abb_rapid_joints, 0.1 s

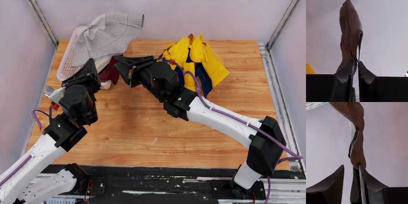R joints 55 95 80 12 14 108, 322 129 376, 76 65 -5, -24 21 -95, 25. L joints -38 50 50 -1 -56 -100, 306 221 384, 95 30 -1, -4 17 99, 7. Camera -161 -6 962, 50 3 -87, 3 -100 -2
T_ROB_R: MoveAbsJ [54.6,94.6,80.3,11.8,13.8,108.3], vmax, fine, tool0;
T_ROB_R: g_MoveTo 25.2;
T_ROB_L: MoveAbsJ [-38.3,49.9,50.1,-0.6,-55.6,-99.7], vmax, fine, tool0;
T_ROB_L: g_MoveTo 7.3;

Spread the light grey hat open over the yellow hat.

T_ROB_R: MoveAbsJ [54.3,96.0,81.8,11.3,13.6,108.3], vmax, fine, tool0;
T_ROB_R: g_MoveTo 25.6;
T_ROB_L: g_MoveTo 4.7;
